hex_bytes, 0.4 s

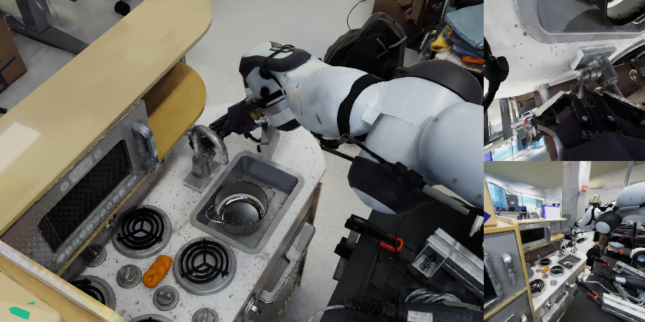R -108 922 808, -82 58 -5, -22 -38 -90, 22. Camera 983, 0 78 63, 100 0 0

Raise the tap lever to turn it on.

83087170B82F8665ACFEA
